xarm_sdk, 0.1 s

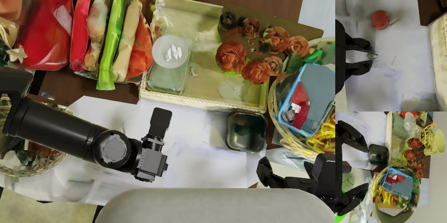R 272 -221 182, 57 10 -81, 16 -99 -1, 92. L 177 94 19, 0 -1 -100, -1 -100 1, 23. Camera 161 43 955, 19 5 -98, 27 -96 0
right.set_servo_cartesian([271.6, -221.5, 182.5, -179.3, -35.5, 8.5])
right.set_gripper_position(850)
left.set_servo_cartesian([176.9, 93.6, 19.3, 179.7, 0.0, -0.8])
left.set_gripper_position(210)

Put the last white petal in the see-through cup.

left.set_servo_cartesian([175.9, 94.4, 14.4, 179.7, 0.1, -0.8])
left.set_gripper_position(0)
